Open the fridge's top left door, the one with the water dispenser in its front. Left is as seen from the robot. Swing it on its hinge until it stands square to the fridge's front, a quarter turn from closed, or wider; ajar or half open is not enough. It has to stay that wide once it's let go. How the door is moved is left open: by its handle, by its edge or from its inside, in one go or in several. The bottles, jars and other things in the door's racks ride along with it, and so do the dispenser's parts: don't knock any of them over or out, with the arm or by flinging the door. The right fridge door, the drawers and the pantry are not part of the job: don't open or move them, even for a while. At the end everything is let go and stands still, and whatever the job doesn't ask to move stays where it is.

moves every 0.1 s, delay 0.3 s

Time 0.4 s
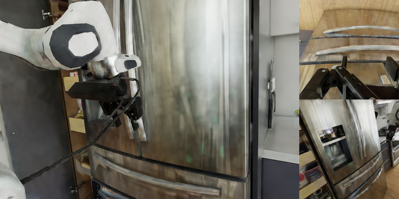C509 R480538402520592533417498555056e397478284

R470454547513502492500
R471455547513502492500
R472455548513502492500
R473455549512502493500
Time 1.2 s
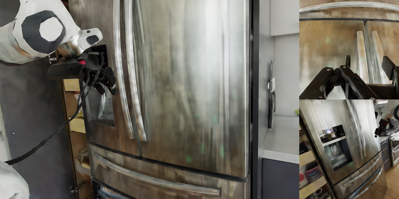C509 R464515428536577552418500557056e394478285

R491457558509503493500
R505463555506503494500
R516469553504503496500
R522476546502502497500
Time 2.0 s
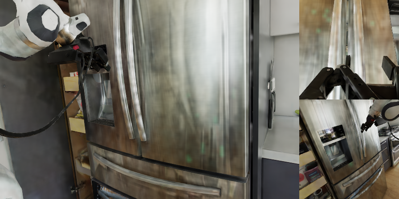C509 R460496455543565563418499557056e395470303

R518488528
R516489524
R513490520
R511491515
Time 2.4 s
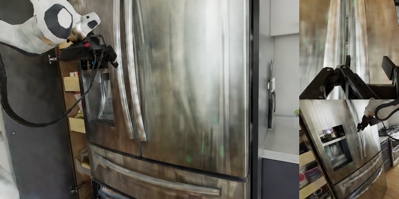C509 R465494463543565563418499557056e399466311

R510492513
R510492512
R510492513
R510492513
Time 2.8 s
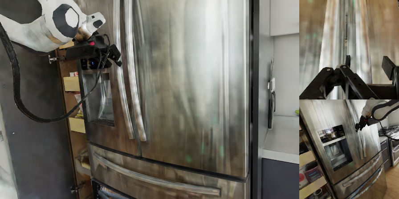C509 R468493467543565563418499557056e402464316

R509493511
R508493509
R506494507
R505494505
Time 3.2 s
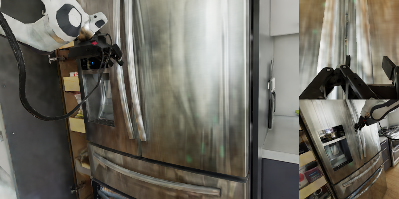C509 R469492469543565563418499557056e403464318

R505494504
R505494504
R504495504
R503497503
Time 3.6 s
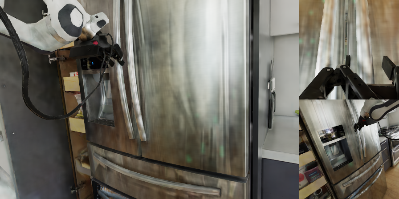C509 R470492470543565563418500557056e403463319

R502499502
hold
hold
hold
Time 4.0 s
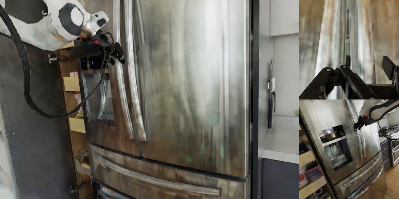C509 R471491471545564562419500558056e403463320

hold
hold
R500500500500500500460
R501500501500500500460
R501500501500500500460
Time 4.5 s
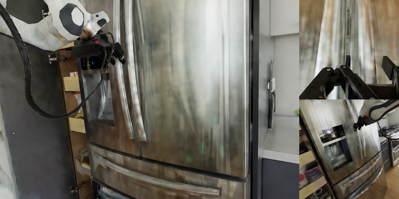C509 R471491471545564562419500558056e403463320

R501500502500500500460
R502500502500500500466
R502500502500500500474
R499500499500500500474
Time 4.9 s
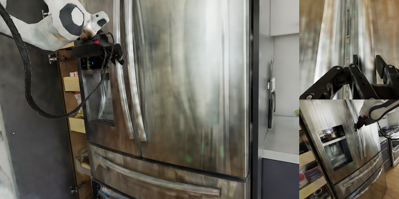C509 R471491471545564562418500558026e403463320

R496500497500500500474
R490500493
R484500488500499501490
R474500482500498501490
R465500476500497501490
R455500470500496501490
R447500466500494501490
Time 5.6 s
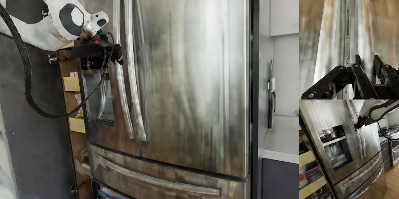C509 R470491471545564563419500558026e402464318

R442500466500493501490
R440500467501492502490
R439500469501492502490
R439500472501491502490
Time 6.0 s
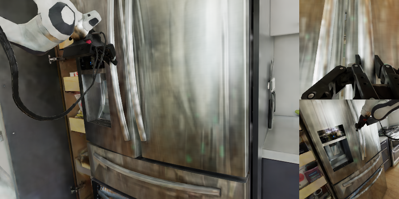C509 R461491464545564563418502557027e398466311

R439500475501491502490
R440500478501491502490
R440500480501491502490
R440500482501491502490
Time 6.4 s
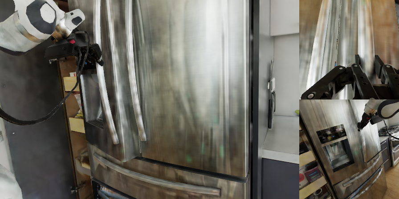C509 R449491458542564564416502554028e394470303

R439500484501490503490
R438500486501490503490
R438500489501490503490
R438500491501490503490
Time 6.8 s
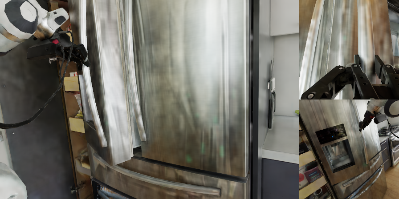C509 R436491453540564566413502550028e392474295

R438500493501490503490
R439500495500489503490
R439501497500489503490
R441501499500490503490
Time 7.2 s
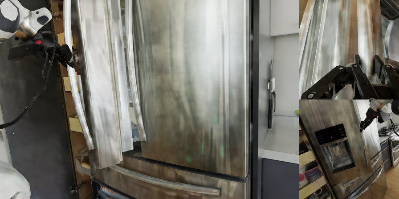C509 R420490450536563569410502544027e392477289

R442501501500490503490
R446501502499491503490
R457501503499492503490
R462501503498492503490
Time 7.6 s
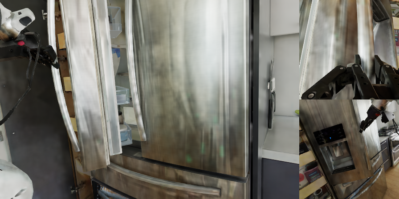C509 R408490449532562571408502539026e392478287

R466501504498492503490
R470501504498492503490
R471501504498493503490
R476501503498493503490
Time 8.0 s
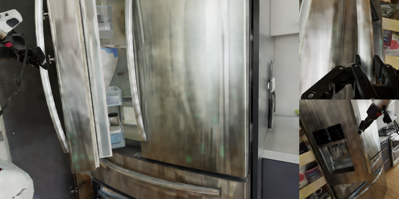C509 R398490449530562573407502536027e391479287

R477501504498493503490
R478501504498493503490
R478501504498494503490
R477501504498494503490
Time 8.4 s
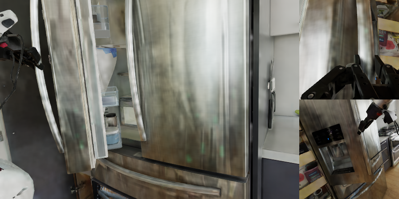C509 R394490450528562573406502534028e391479287

R476501504498493503490
R479501504497494503490
R482501503497494503490
R485501503497495503490
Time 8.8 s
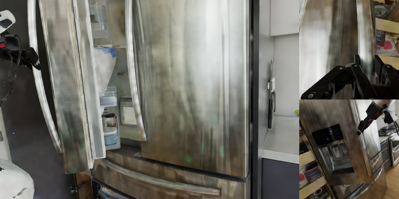C509 R391490450527562574406502533028e391478287

R487501503498495503490
R489501503498495503490
R489501502498495503490
R490501502498495503490
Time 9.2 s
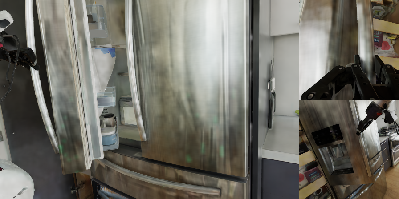C509 R390490450527562574405502533028e391478288

R492501502498496502490
R496501501499497501490
hold
R504501500
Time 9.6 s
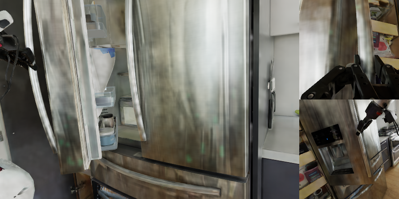C509 R387490451523563574404500529028e392478288

R506501500
R506501500
R506501500
R506501499
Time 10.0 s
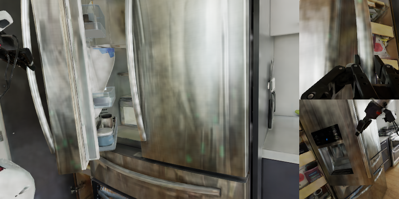C509 R386490451521564574404500528028e393477289

R506501499
R506501499
R506501499
R504501493500500499517
R503501487500499499517
R501501475500496500517
R498501462500495500510
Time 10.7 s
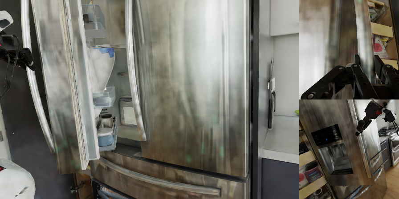C509 R386490451521564574404500527028e394477288

R505501451500494500500
R513502443500495500500
R529502448
R542503456501499499500
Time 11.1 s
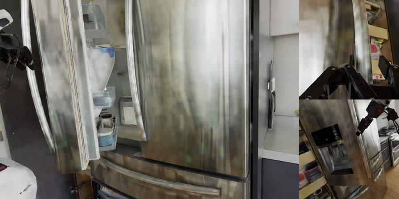C509 R384490445514565574402500519045e398478283

R551505468
R555507477500502500500
R554507484500503500500
R553506488500504500500
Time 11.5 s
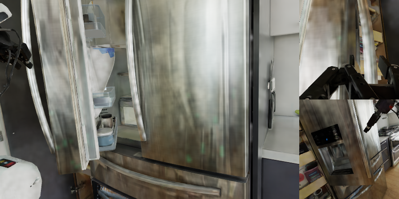C509 R392489437511565575401500515045e403481277

R551504491500504500500
R551503492501504499500
R553501494502505499500
R554501496502505498500
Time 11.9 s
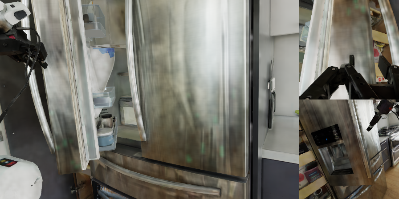C509 R406490436511567573401499516045e406482274

R556501497502506497500
R556501498501506497500
R556501499501506497500
R556501499501505497500
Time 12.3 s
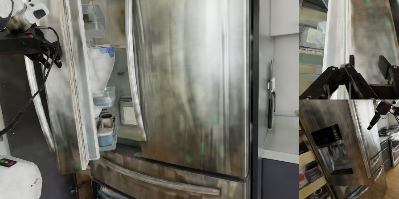C509 R420490436511567573401498517045e407482275

R555501500501505497500
R554501500500505498500
R553500501500505498500
R552498503500505498500
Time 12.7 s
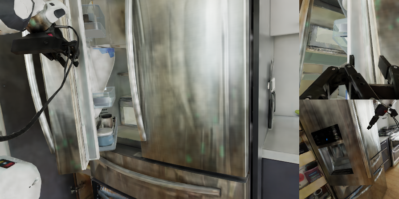C509 R437491438513567573402498520045e409479277

R552496506500505497500
R551496509500505497500
R547496516500505497500
R544496522500505498500
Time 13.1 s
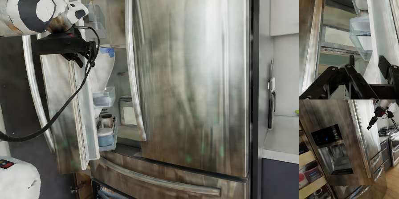C509 R449492440514567573402498522045e411476281

R533495530500504498500
R524495536500503498500
R507493532500503498500
R494493525500502498500
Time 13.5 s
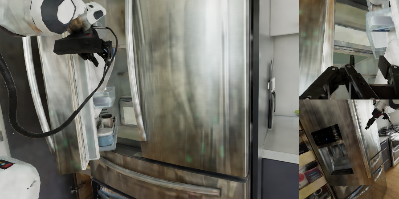C509 R462492446516567573403498524045e414471289

R483491513
R477490503
R475490494501503500500
R476491487501503500500
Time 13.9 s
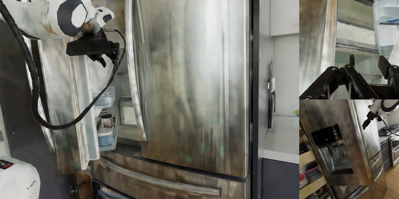C509 R463493456517568572403500523045e416466298

R473493482501502500500
R470494478
R463496474500501500500
R454497473
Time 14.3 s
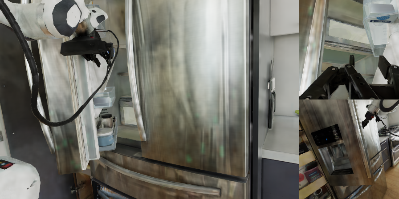C509 R456491458516567572402500522045e415466298

R446498473501500500500
R442498474501499500500
R442499475501499501500
R443500476501499501500
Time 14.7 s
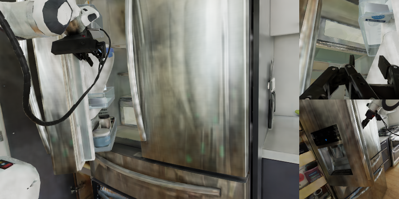C509 R447491456515567572402501520044e413468295

R447501478501499501500
R450501478500499501500
R452502480500500501500
R453502481500500502500
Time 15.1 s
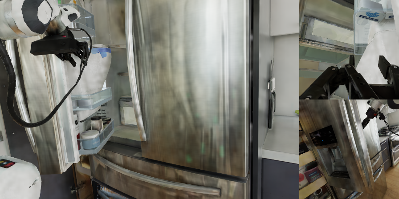C509 R430490454511567574401501514044e411470290

R452502483500499502500
R453501485500499502500
R453501487500499502500
R453499489500499502500
